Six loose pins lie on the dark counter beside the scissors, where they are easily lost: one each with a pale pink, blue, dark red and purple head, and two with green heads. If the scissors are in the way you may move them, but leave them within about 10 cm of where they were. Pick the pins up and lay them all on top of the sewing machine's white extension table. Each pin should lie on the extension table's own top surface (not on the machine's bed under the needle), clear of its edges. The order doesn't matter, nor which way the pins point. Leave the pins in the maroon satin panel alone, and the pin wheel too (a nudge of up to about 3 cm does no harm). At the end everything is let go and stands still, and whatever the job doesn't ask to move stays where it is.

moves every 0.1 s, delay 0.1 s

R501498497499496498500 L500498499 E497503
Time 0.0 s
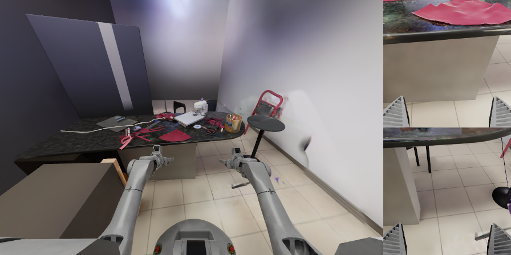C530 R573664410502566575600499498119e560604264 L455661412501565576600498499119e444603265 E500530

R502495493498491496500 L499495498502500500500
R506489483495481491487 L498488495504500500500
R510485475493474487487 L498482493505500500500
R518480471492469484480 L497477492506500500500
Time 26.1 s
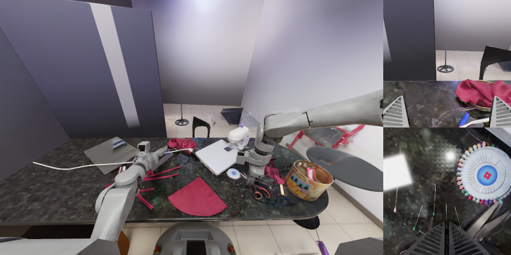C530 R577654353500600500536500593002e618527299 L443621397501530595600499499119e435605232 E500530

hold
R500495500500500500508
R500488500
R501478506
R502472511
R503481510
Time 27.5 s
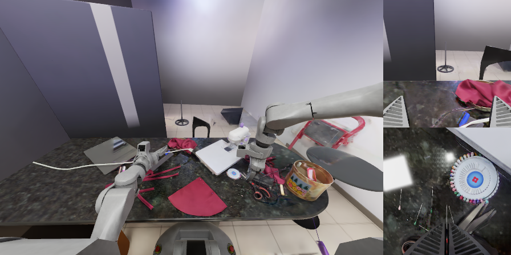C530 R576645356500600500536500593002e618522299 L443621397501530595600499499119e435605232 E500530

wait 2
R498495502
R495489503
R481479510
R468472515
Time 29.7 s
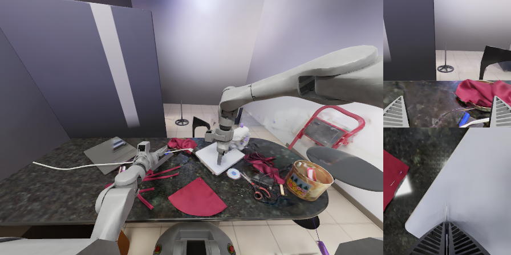C530 R539636375501600500536500593002e586519323 L443621397501530595600499499119e435605232 E500530

hold
hold
hold
R500502500499500500514
R500503500499500500514
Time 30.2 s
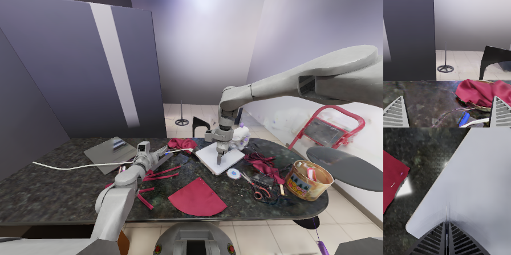C530 R538635375500600500536500593004e586519323 L443621397501530595600499499119e435605232 E500530

R502496498500501500509
R504490496
R515487481500502500500
R524488468500504499500e530479484
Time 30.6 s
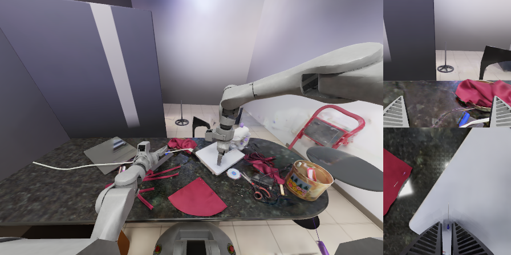C530 R539633373500600500536500593014e589517321 L443621397501530595600499499119e435605232 E500530

R532499457499505499500e537484479
R534507457500504500500
R534519453500505500500
R533525453500505500500
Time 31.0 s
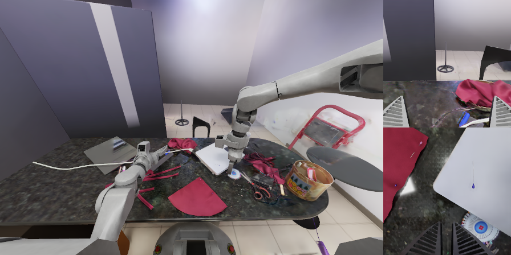C530 R551635357500600500542500591014e602514313 L443621397501530595600499499119e435605232 E500530

R530528457499504500500e530508474
R524530461499504501500e525508477
R513521479
R506515488
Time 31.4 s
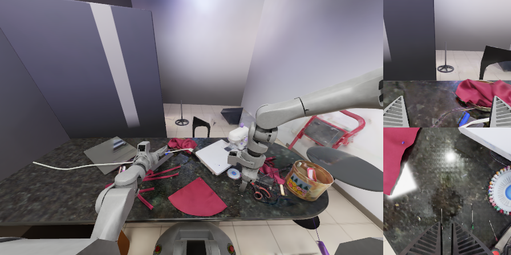C530 R562646341501600500547500588014e614517304 L443621397501530595600499499119e435605232 E500530

R503509496
R502506497
R502503499
R502503499
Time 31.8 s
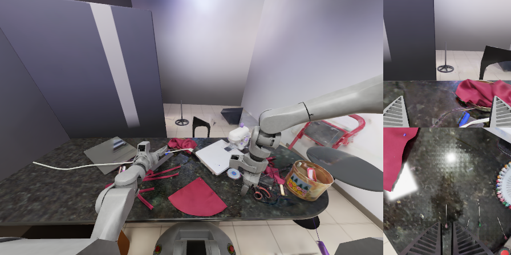C530 R563648339500600500547500588014e615519302 L443621397501530595600499499119e435605232 E500530

R502502499
R502502500
R501502500
hold
hold
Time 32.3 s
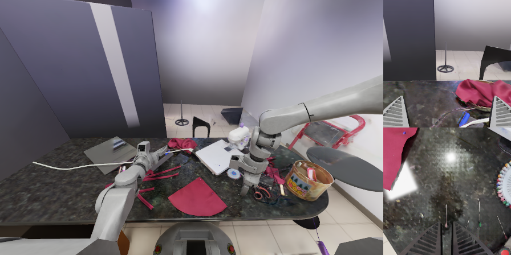C530 R563649339500600500547500588014e616519302 L443621397501530595600499499119e435605232 E500530

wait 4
R500503500499498500500
R501506500
R501507500
R500507500
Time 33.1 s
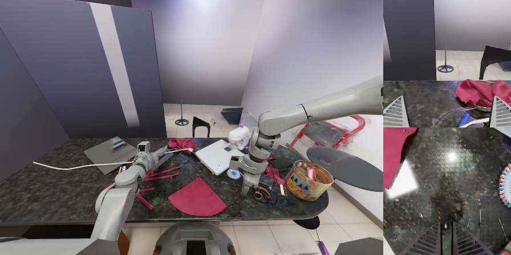C530 R564650339500600499545501589014e615520302 L443621397501530595600499499119e435605232 E500530

R500506500
R500506500
R501505500
R501504501
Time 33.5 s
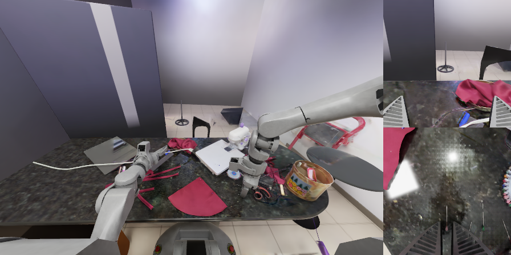C530 R564652339500600498545501589014e615521303 L443621397501530595600499499119e435605232 E500530

R501503501
R500502501
R500502501
hold
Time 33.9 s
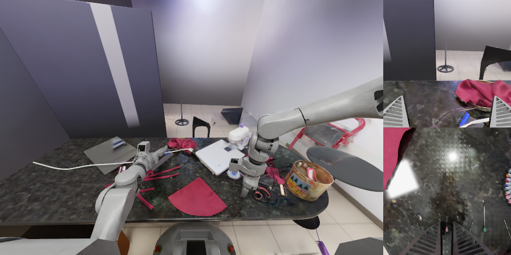C530 R564653338500600499545501589014e615521303 L443621397501530595600499499119e435605232 E500530

R500501501501499500495
R500501502501499500495
R500501501500500500495
R501500500500500500495
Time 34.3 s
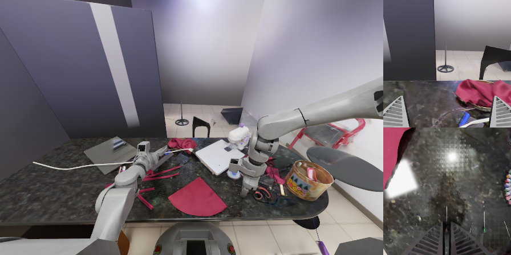C530 R564654339500600499545501589006e615522303 L443621397501530595600499499119e435605232 E500530

hold
hold
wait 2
R500493500500500500508
R500487501
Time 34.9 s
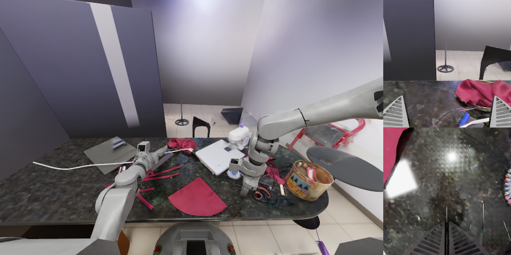C530 R564653339500600499545501589002e615521303 L443621397501530595600499499119e435605232 E500530

R501478506
R502471510
R501479509
R502490507
